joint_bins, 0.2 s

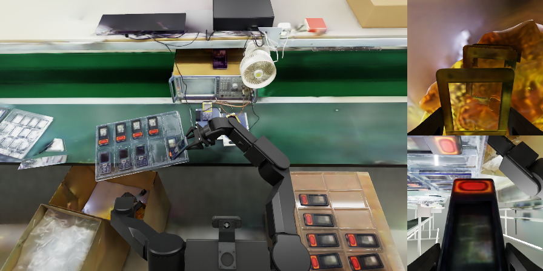R joints -84 2 70 -50 89 -58 -50, 487 164 900, -23 85 -48, -97 -26 0, 53. L joints 42 -42 -94 24 47 -31 -14, 380 532 332, 14 9 -99, -67 -73 -16, 53. Camera -123 48 1860, 56 3 -83, 2 -100 -3

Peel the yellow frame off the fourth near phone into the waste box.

128 128 128 128 128 128 128 107 127 135 128 115 126 124 134 128
